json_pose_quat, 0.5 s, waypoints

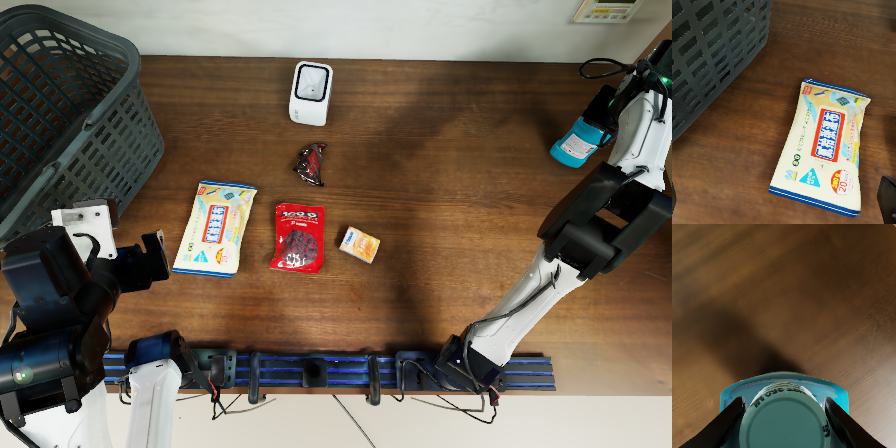R 479 -569 152, 45 -31 -84, -57 -82 0, 32. L 167 280 256, 73 14 -67, 19 -98 1, 95. Camera -29 -26 843, 37 -1 -93, 1 -100 1
{"right": {"position": [0.479, -0.569, 0.152], "rotation": [0.085, 0.914, -0.289, 0.274], "gripper": 0.032}, "left": {"position": [0.167, 0.280, 0.256], "rotation": [0.035, -0.910, -0.088, -0.405], "gripper": 0.095}}

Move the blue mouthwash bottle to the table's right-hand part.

{"right": {"position": [0.476, -0.585, 0.153], "rotation": [0.093, 0.908, -0.303, 0.275], "gripper": 0.000}, "left": {"rotation": [0.035, -0.909, -0.088, -0.405], "gripper": 0.096}}
